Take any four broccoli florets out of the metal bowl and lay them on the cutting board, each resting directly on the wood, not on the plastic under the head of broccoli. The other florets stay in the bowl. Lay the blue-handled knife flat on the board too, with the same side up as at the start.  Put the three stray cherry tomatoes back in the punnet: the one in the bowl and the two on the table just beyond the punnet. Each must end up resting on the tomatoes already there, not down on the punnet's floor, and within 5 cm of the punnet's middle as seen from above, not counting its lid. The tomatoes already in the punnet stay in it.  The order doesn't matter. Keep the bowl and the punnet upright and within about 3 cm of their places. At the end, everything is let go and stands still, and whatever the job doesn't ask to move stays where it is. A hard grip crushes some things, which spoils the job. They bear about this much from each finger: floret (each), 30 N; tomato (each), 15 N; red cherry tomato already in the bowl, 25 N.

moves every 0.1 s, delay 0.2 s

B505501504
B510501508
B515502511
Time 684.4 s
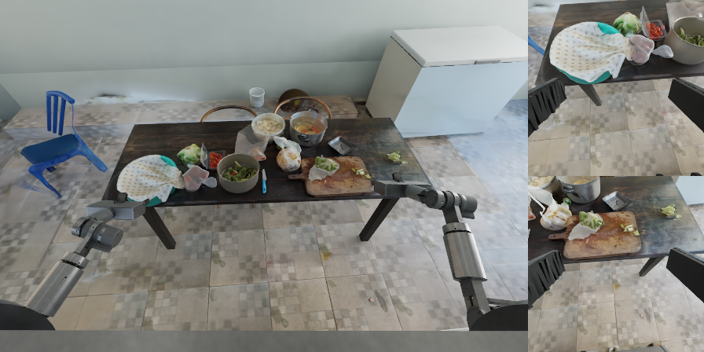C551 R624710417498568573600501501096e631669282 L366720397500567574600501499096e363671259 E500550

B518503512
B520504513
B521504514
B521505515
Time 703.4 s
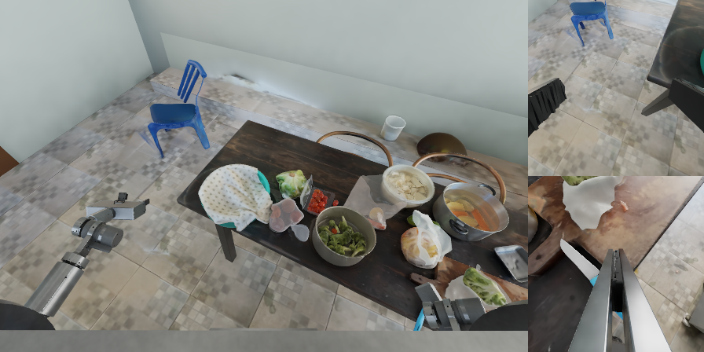C551 R647733287562577511519499402000e592651202 L362717392501567575600502497096e357668254 E500550

hold
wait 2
R495504501500492500538
R489508501500483501538
R482513499499473501518e543486465
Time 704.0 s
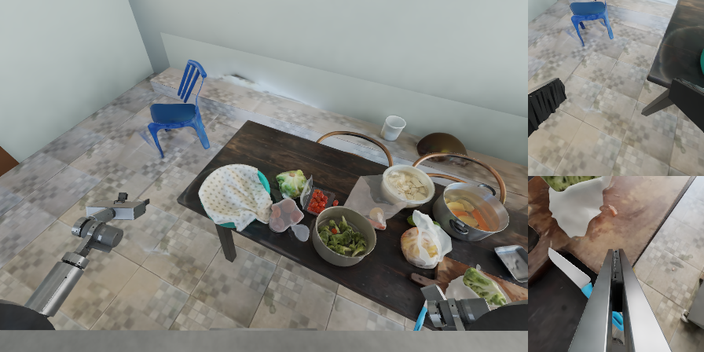C551 R648733287562577513521500402020e596649199 L362717392501567575600502497096e357668254 E500550

R478517499499465501500e556482463
R479517498499465501500
R480516497499468500500
R485512498499476500500
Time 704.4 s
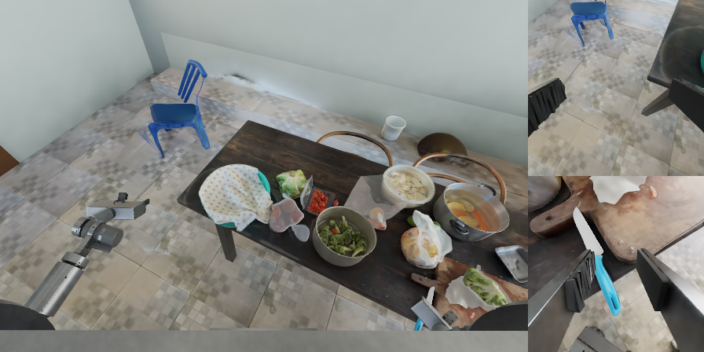C551 R639740288548578540563501422038e612644188 L363717392501567575600502497096e357668254 E500550

R491508498499484500500
R496504499499492500500
R500502499
hold
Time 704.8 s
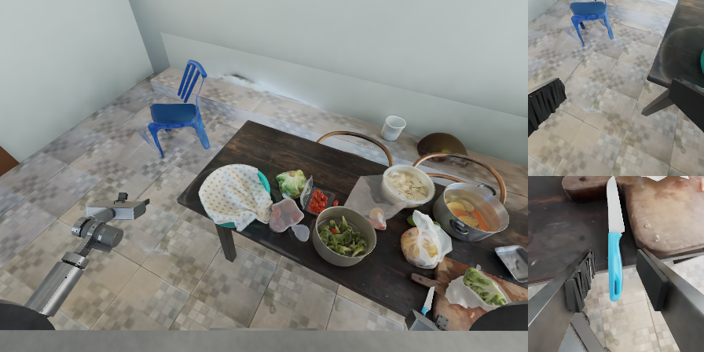C551 R635743287536579550581500441038e626640183 L363717392501567575600502497096e357668254 E500550

hold
hold
R502509504
R504517507501500499500
R504518508
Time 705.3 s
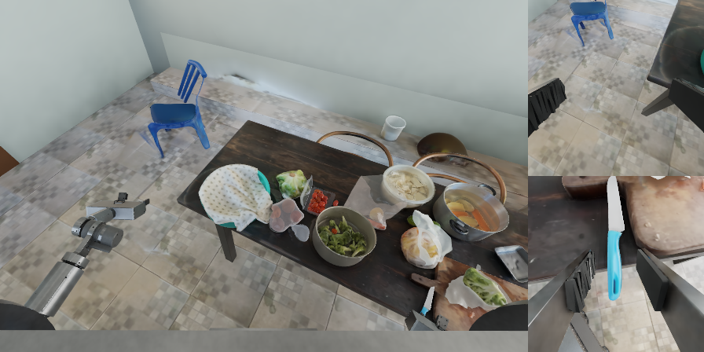C551 R635745288536579549581500441038e626641184 L363717392501567575600502497096e357668254 E500550

R504518507
R504515506
R503512505
R501507502500501500462
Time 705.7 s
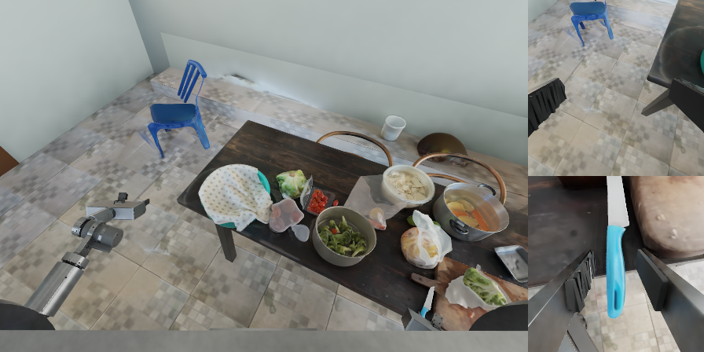C551 R636751290537578550581500441038e626644188 L363717392501567575600502497096e357668254 E500550

R500502501500501500462
R500500500500500500481
R500500500500500500481
R500501500500500500481
